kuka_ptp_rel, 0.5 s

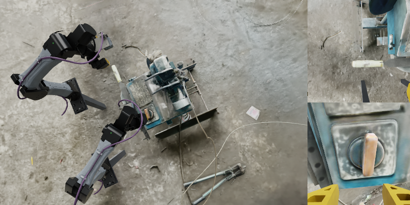R joints 35 82 68 -47 17 -55, 313 -69 900, 55 2 -83, 83 -7 55, 39. L joints 13 78 99 -83 6 11, 279 275 1031, 47 -1 -88, -1 -100 1, 93. Camera 356 -130 1962, 5 11 -99, 91 -41 0

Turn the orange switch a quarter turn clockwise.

R: PTP_REL {A1 1.38, A2 4.02, A3 3.72, A4 -0.88, A5 1.83, A6 3.81}
R: GRIP(40.0)
